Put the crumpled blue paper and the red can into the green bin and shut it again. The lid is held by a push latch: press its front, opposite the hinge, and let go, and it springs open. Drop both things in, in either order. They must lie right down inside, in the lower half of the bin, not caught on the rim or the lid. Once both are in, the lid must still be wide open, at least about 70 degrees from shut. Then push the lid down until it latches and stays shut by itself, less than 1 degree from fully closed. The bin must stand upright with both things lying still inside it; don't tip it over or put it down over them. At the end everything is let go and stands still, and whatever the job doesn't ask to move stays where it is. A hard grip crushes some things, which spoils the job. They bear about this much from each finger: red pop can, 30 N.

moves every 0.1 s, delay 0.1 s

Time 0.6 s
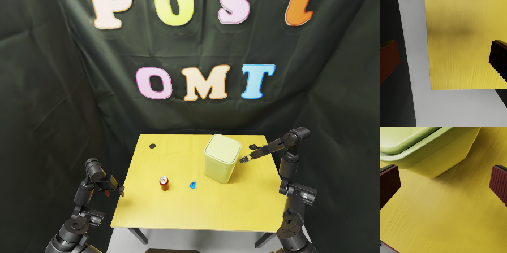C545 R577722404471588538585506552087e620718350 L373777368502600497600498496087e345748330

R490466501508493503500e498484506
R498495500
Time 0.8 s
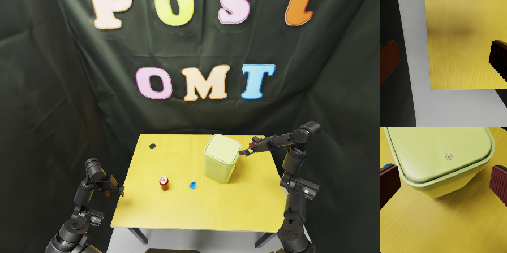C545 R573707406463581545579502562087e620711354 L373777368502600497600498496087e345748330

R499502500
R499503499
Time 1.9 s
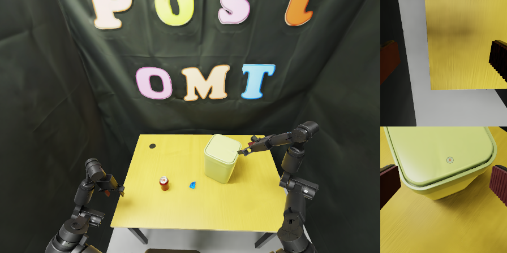C545 R571711409464583543578502562087e618712354 L373777368502600497600498496087e345748330

R481561534493500492500e486516497
R492530513496500496500e493507498
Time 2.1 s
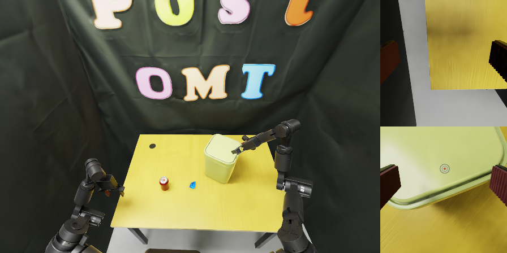C545 R565728420470588537578500563087e615716353 L373777368502600497600498496087e345748330

R498507502
hold
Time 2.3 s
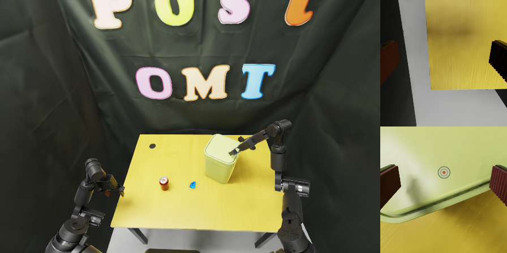C545 R565730420471589536578501562087e614717353 L373777368502600497600498496087e345748330

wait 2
R500499500
R500498500
R500499500500500500460
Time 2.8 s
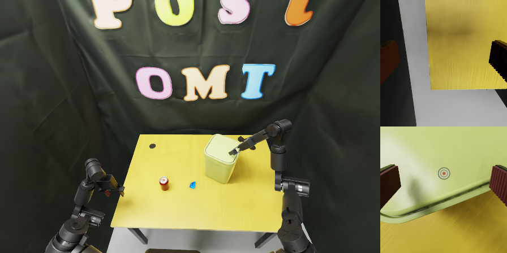C545 R565729420471589536578500563087e614717353 L373777368502600497600498496087e345748330

R500500500500500500460
R500501500500500500460
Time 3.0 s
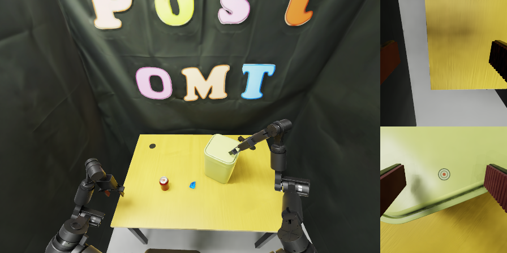C545 R565729420471589536578500563069e614717353 L373777368502600497600498496087e345748330

R500501500500500500460
R500501500500500500460
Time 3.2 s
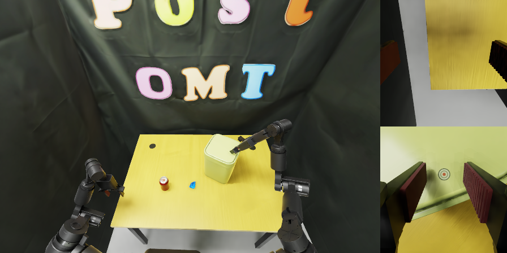C545 R565729420471589536578500563027e614717353 L373777368502600497600498496087e345748330

R500502500500500500473
R500503500500500500492
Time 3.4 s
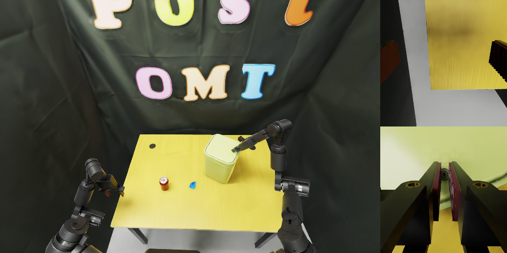C545 R565729420471589536578500563004e614717353 L373777368502600497600498496087e345748330

R500503500
R500503500
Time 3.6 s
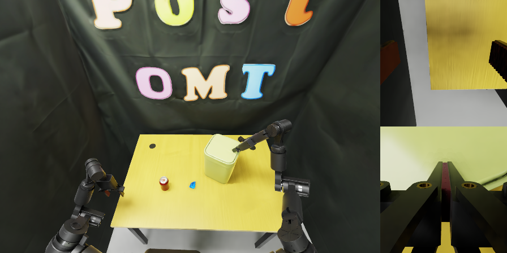C545 R565730420471589536578500563000e614717353 L373777368502600497600498496087e345748330

R500503500
R500503500
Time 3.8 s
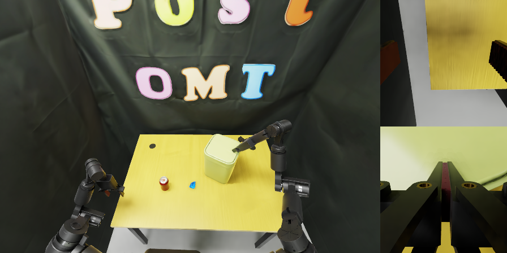C545 R565730420471589536578500562000e614717353 L373777368502600497600498496087e345748330

R500502500
R500502500
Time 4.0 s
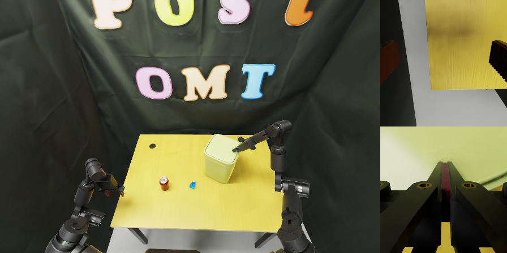C545 R565730420471589536578500562000e614718352 L373777368502600497600498496087e345748330

R500503500
R500504500
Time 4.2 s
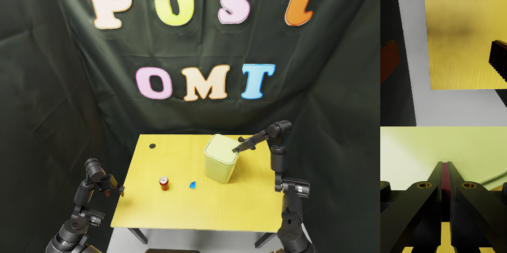C545 R565731420471588536578500562000e614718352 L373777368502600497600498496087e345748330

R500500500
R500500500
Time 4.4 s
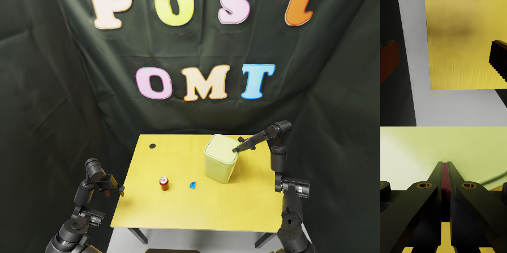C545 R565731421471588537578500562000e614718352 L373777368502600497600498496087e345748330

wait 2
R500496500
R500492500
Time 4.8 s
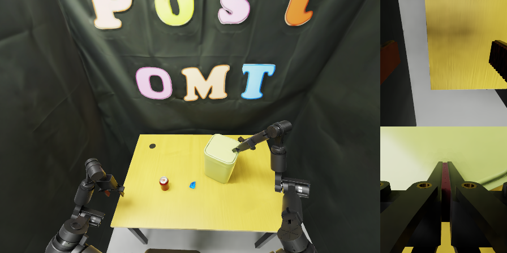C545 R565730421471588537578500562000e614718352 L373777368502600497600498496087e345748330

R509482484
R517474468
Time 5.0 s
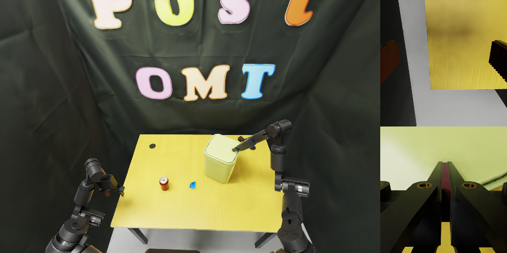C545 R565729419471588536578500563000e614717353 L373777368502600497600498496087e345748330

R521471464501500500540
R521472464501500500540
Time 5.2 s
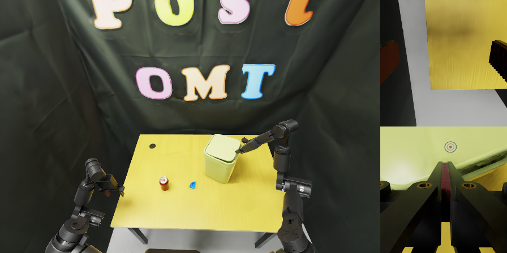C545 R570722409471589536578501563006e616714353 L373777368502600497600498496087e345748330

R512484480500500500540e512489500
R503495496500500500540e510494499
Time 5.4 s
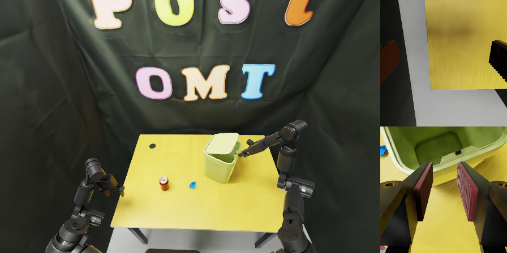C545 R572718405471589536578500563033e617713354 L373777368502600497600498496087e345748330

R501499501501500500540
R500500500500500500534
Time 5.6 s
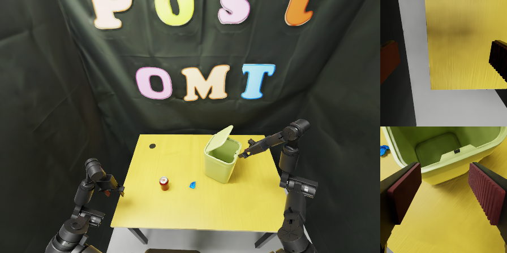C545 R573717404471588536578500563058e619711353 L373777368502600497600498496087e345748330

R500500500500500500519
R500500500500500500507
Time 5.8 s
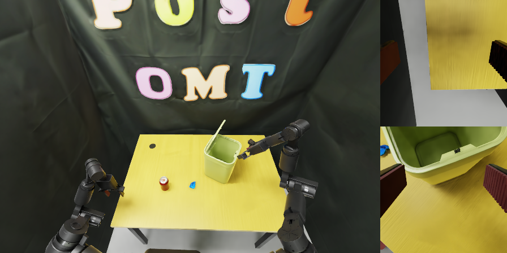C545 R573717404471588536578500563083e619711353 L373777368502600497600498496087e345748330

hold
hold
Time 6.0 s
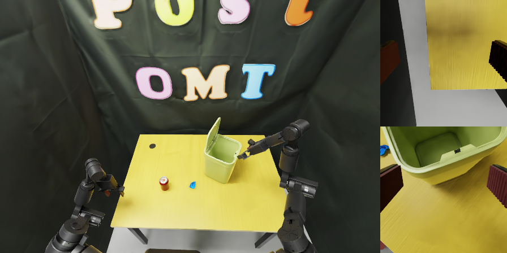C545 R573717404471588536578500563083e619711353 L373777368502600497600498496087e345748330

hold
R492503501499500501500e495502501
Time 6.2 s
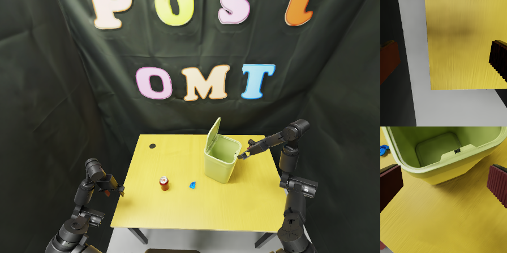C545 R573717404471588536578500563083e619712353 L373777368502600497600498496087e345748330

R469509504496502504500e480505504
R440515506492503506500e461507507
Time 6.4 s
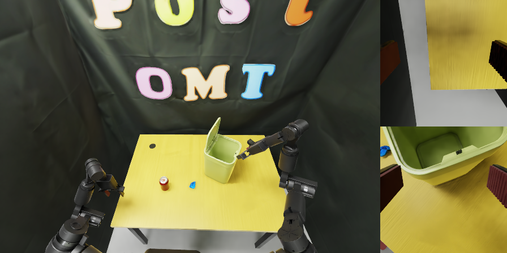C545 R570718405470589535579502562083e617712354 L373777368502600497600498496087e345748330

R416519502490502506500e445507507
R400520495490501505500e436505505
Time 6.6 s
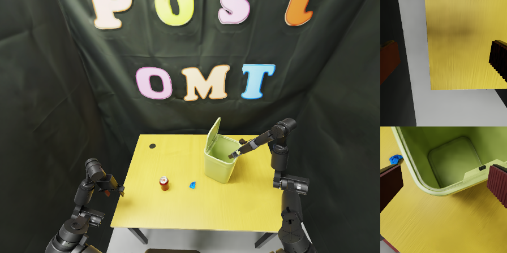C545 R552723407465589529581512558083e605714356 L373777368502600497600498496087e345748330

R396517488493501503500e433501501
R403515482495500500500e437498497
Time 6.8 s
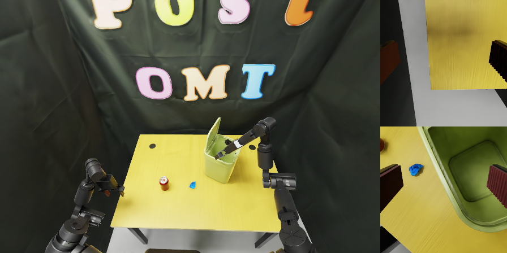C545 R535726406464590525581517556083e595714357 L373777368502600497600498496087e345748330

R423510481498499499500e449494496
R451506485e468496496
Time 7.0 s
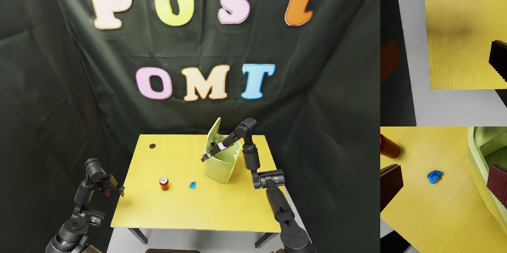C545 R516729404464590523582519555083e583714357 L373777368502600497600498496087e345748330

R480502493e487497499
R496500498
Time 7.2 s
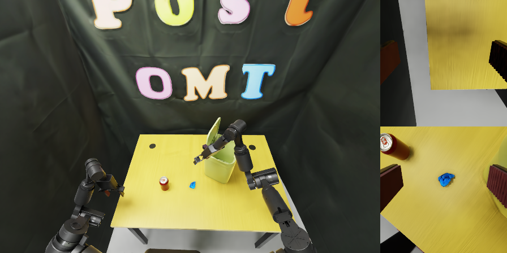C545 R508730401464591522581519556083e578714356 L373777368502600497600498496087e345748330

hold
hold
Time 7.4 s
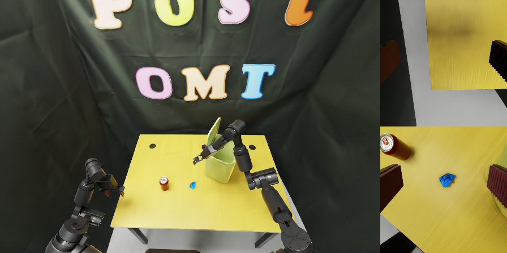C545 R508730401464591522581519556083e577713356 L373777368502600497600498496087e345748330

hold
R492504501499500499500e494499499
R470517502e483502495
R444534501498499500500e471507489
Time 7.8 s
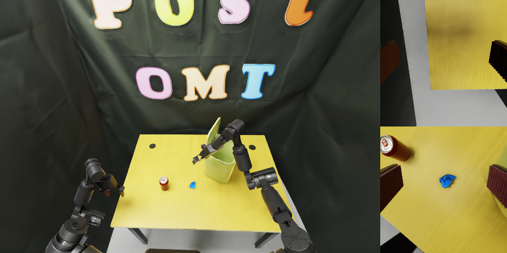C545 R503733402464591522582519555083e574714355 L373777368502600497600498496087e345748330

R424550496499498498500e461509483
R415561490501497496500e454508478
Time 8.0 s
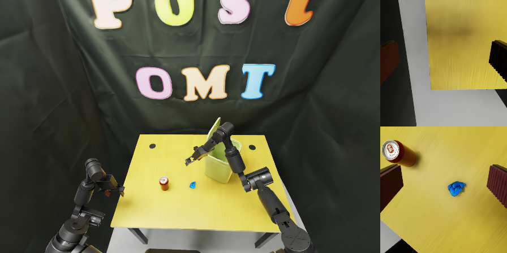C545 R492740403465591521581519555083e569715353 L373777368502600497600498496087e345748330

R415567484505495495500e453508474
R422566479508493494500e455507472
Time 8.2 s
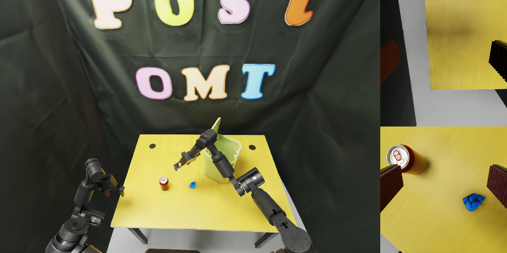C545 R469757402468592523580514558083e557717348 L373777368502600497600498496087e345748330

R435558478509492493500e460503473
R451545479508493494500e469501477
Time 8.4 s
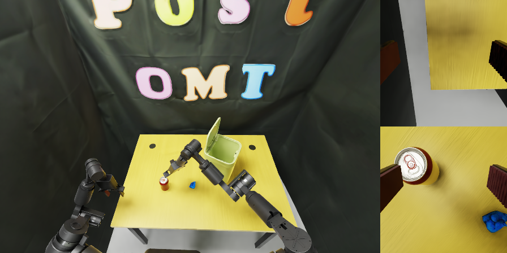C545 R455769398471592527578506563083e549718343 L373777368502600497600498496087e345748330

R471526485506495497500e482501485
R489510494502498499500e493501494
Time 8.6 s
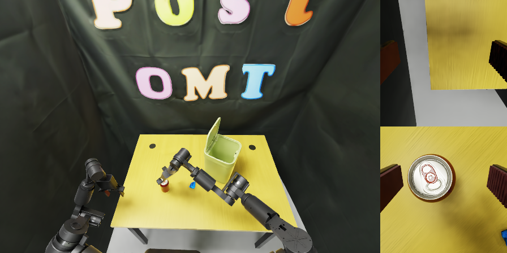C545 R449774395472591529575502566083e544718340 L373777368502600497600498496087e345748330

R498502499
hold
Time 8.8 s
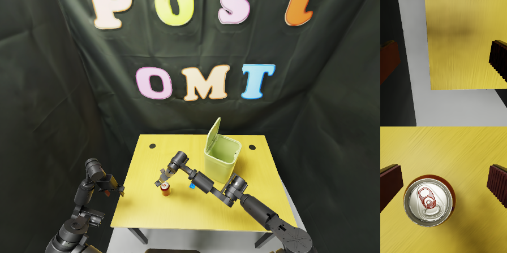C545 R448776394473591530575501566083e543718339 L373777368502600497600498496087e345748330

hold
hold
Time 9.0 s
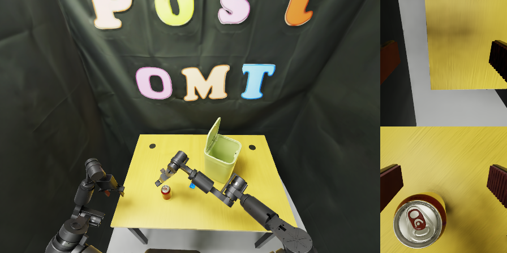C545 R448776394473591530575501566083e543718339 L373777368502600497600498496087e345748330

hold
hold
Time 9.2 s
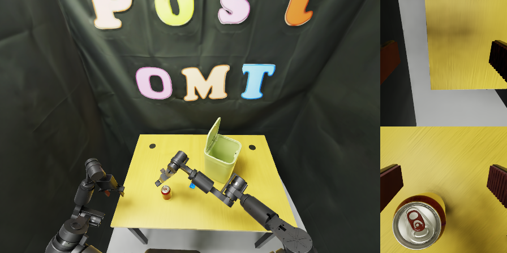C545 R448776394473591530575501566083e543718339 L373777368502600497600498496087e345748330

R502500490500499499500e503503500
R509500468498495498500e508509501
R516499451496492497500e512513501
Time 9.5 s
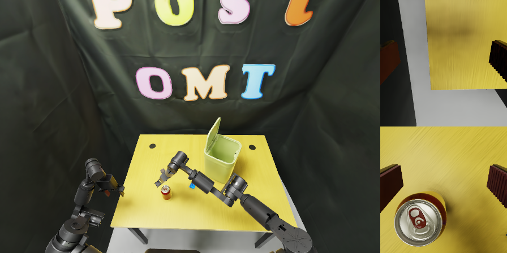C545 R448776391473592529574500567083e544719339 L373777368502600497600498496087e345748330

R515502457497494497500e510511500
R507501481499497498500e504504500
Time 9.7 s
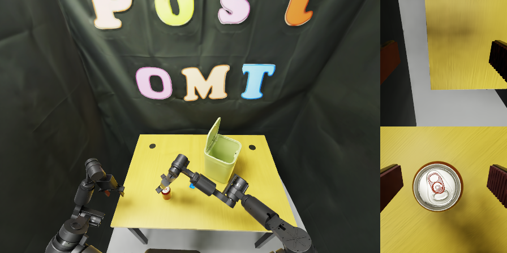C545 R451776381473593525570501571083e546722339 L373777368502600497600498496087e345748330

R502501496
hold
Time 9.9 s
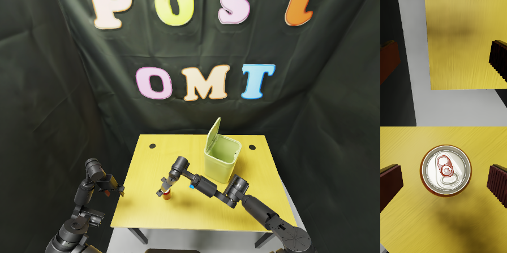C545 R452776378474593524569501572083e547723339 L373777368502600497600498496087e345748330

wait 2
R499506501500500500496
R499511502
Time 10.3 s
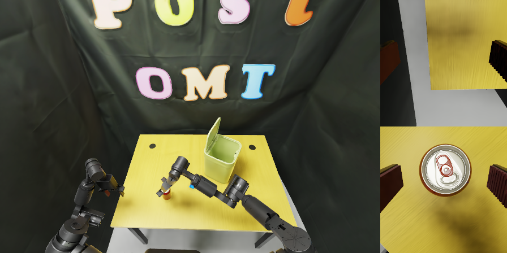C545 R452776378474594524569500572083e547723339 L373777368502600497600498496087e345748330

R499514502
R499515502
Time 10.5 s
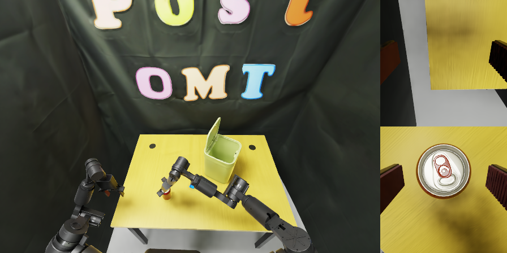C545 R452779379474594524569501572080e548724339 L373777368502600497600498496087e345748330

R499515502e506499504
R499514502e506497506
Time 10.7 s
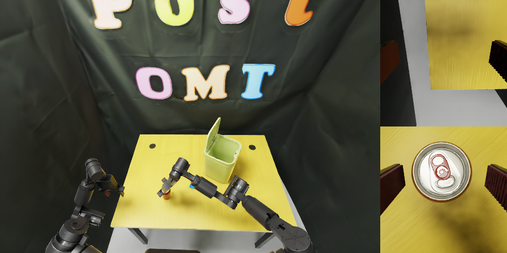C545 R452782379474594524569501572080e548724339 L373777368502600497600498496087e345748330

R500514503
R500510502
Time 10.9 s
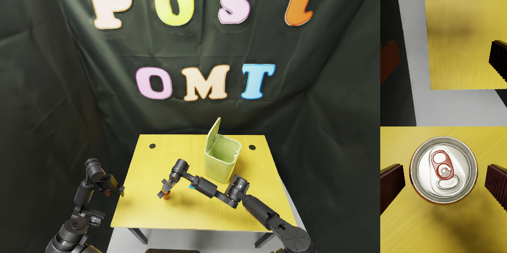C545 R451785380474593524569501572080e549724339 L373777368502600497600498496087e345748330

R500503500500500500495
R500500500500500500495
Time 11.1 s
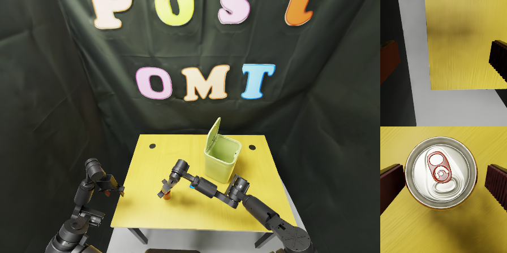C545 R451786380474594524569501572080e549724339 L373777368502600497600498496087e345748330

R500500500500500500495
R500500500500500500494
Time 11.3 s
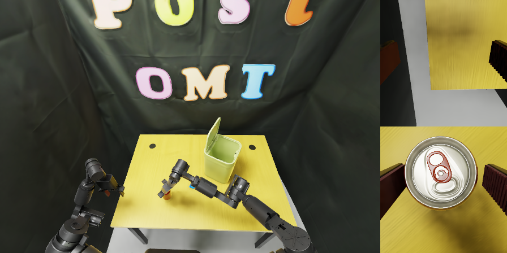C545 R451786380474594524569501572076e549724339 L373777368502600497600498496087e345748330

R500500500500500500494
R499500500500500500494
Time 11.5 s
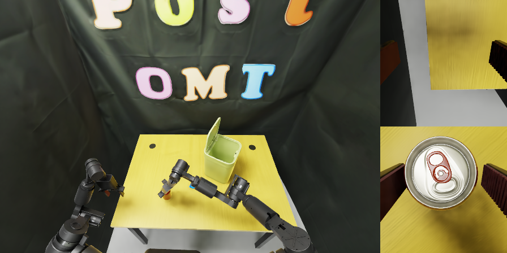C545 R451786380474594524569501572073e549724339 L373777368502600497600498496087e345748330

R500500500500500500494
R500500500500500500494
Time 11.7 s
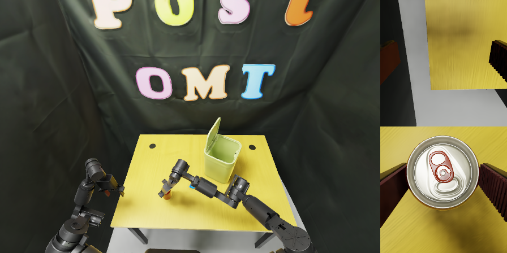C545 R451786380474594524569501572068e549724339 L373777368502600497600498496087e345748330

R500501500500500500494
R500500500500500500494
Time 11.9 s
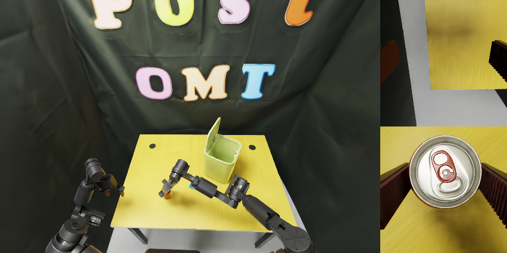C545 R451786380474594524569501572065e549724339 L373777368502600497600498496087e345748330

R500499500500500500495
R500500500500500500494
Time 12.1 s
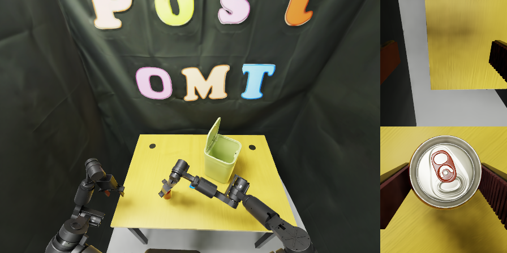C545 R451786380474594524569501572064e549724339 L373777368502600497600498496087e345748330

R500501500500500500507
hold
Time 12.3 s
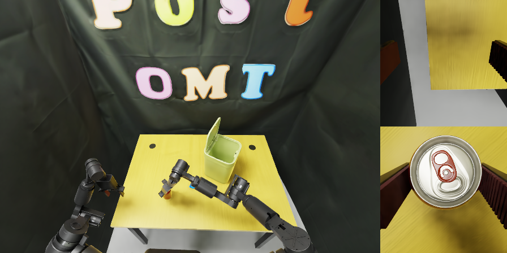C545 R451786380474594524569501572063e549724339 L373777368502600497600498496087e345748330

R509479502500499500500
R519459504499498499500
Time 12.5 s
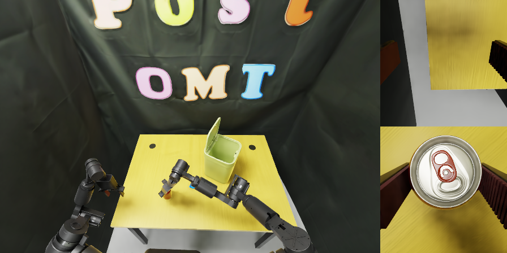C545 R452785379474594524569501572063e550724340 L373777368502600497600498496087e345748330

R527453509500497499500e517480522
R533456511500497500500e523482522
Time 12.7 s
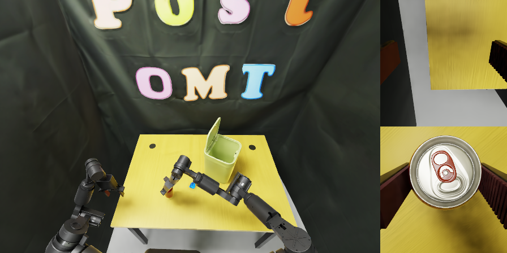C545 R457777380475594522567500574063e552721343 L373777368502600497600498496087e345748330

R536458512500498500500
R537459511499498499500
